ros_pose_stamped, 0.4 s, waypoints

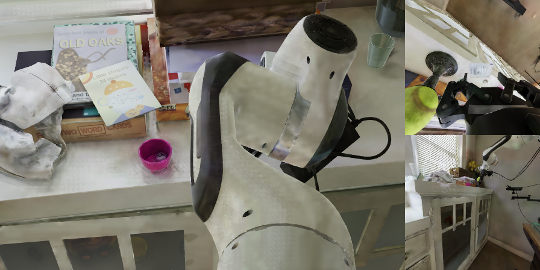R 626 -290 38, 27 13 -95, -40 92 1, 88. Camera 88 -14 770, 63 -23 -74, -34 -94 0
pose: {position: {x: 0.6260, y: -0.2896, z: 0.0379}, orientation: {x: -0.201, y: 0.968, z: 0.037, w: 0.147}}
gripper: {position: 0.0877}

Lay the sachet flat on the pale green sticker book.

pose: {position: {x: 0.6295, y: -0.2862, z: 0.0062}, orientation: {x: -0.201, y: 0.967, z: 0.034, w: 0.152}}
